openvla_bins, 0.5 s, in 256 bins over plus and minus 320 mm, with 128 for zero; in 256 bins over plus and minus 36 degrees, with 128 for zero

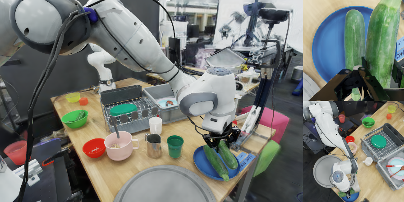R 285 190 605, 28 81 52, 96 -28 -7, 39. Camera 534, -5 -90 -43

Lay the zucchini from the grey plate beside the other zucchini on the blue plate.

135 128 132 132 140 132 1
